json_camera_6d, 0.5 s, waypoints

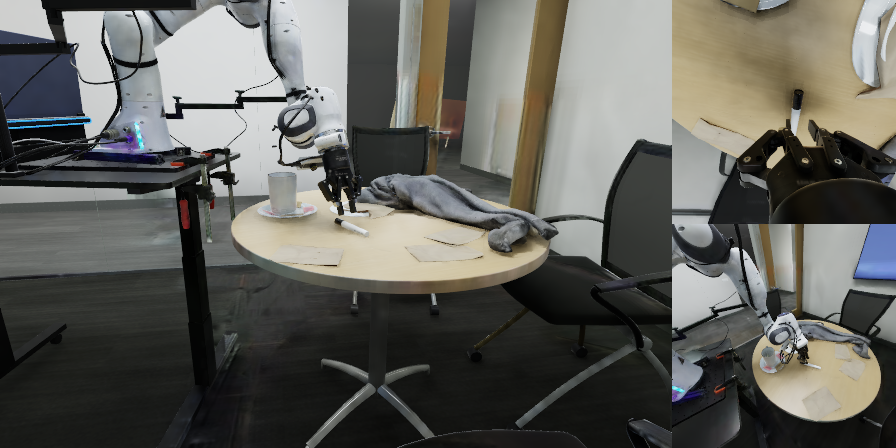R 30 -38 1075, 21 98 -2, 83 -16 54, 38. Camera 332, 0 -96 -29
{"arm": {"position": [0.030, -0.038, 1.075], "rotation": [-0.522, 0.131, 0.843, 0.827, -0.163, 0.538], "gripper": 0.038}}

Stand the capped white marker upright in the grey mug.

{"arm": {"position": [0.025, -0.012, 1.086], "rotation": [-0.523, 0.127, 0.843, 0.828, -0.161, 0.538], "gripper": 0.038}}
